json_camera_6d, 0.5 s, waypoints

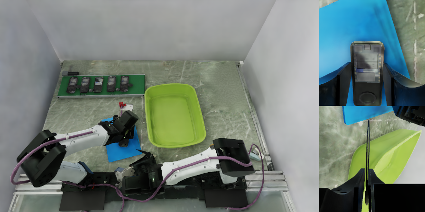R -51 214 855, -32 -26 91, -22 -92 -34, 5. L -168 123 984, -1 -13 99, 99 10 2, 46. Camera 942, 2 -53 -85
{"right": {"position": [-0.051, 0.214, 0.855], "rotation": [-0.922, 0.306, -0.239, -0.215, -0.915, -0.341], "gripper": 0.005}, "left": {"position": [-0.168, 0.123, 0.984], "rotation": [0.102, -0.987, -0.126, 0.995, 0.101, 0.018], "gripper": 0.046}}

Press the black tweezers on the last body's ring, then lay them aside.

{"right": {"position": [0.059, 0.135, 0.841], "rotation": [-0.934, -0.059, -0.352, 0.153, -0.957, -0.245], "gripper": 0.000}, "left": {"position": [-0.168, 0.123, 0.984], "rotation": [0.103, -0.987, -0.125, 0.995, 0.101, 0.019], "gripper": 0.030}}
